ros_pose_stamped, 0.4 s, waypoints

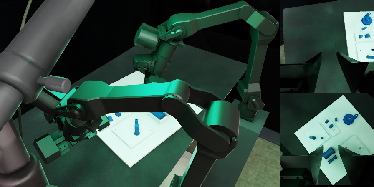R 307 -2 141, 27 27 -92, 66 -75 -3, 39. L 339 306 133, 47 -9 -88, -20 -98 0, 40. Camera -68 533 652, 46 -62 -63, -80 -60 0
right_pose: {position: {x: 0.3068, y: -0.0019, z: 0.1405}, orientation: {x: -0.918, y: -0.346, z: -0.175, w: 0.082}}
right_gripper: {position: 0.0391}
left_pose: {position: {x: 0.3391, y: 0.3057, z: 0.1333}, orientation: {x: 0.964, y: -0.095, z: 0.248, w: 0.022}}
left_gripper: {position: 0.0397}

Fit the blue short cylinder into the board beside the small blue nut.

right_pose: {position: {x: 0.2989, y: -0.1133, z: 0.1869}, orientation: {x: -0.919, y: -0.249, z: -0.294, w: 0.082}}
right_gripper: {position: 0.0403}
left_pose: {position: {x: 0.3383, y: 0.3067, z: 0.1324}, orientation: {x: 0.964, y: -0.095, z: 0.247, w: 0.020}}
left_gripper: {position: 0.0395}
